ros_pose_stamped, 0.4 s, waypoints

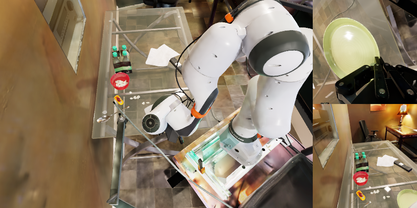R 272 263 29, 25 -38 -89, -50 74 -46, 3. Camera -49 527 898, 44 -29 -85, -56 -83 0
pose: {position: {x: 0.2719, y: 0.2632, z: 0.0286}, orientation: {x: -0.284, y: 0.930, z: -0.225, w: 0.068}}
gripper: {position: 0.0033}

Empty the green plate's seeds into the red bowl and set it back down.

pose: {position: {x: 0.2714, y: 0.2759, z: 0.0213}, orientation: {x: -0.297, y: 0.928, z: -0.214, w: 0.069}}
gripper: {position: 0.0241}
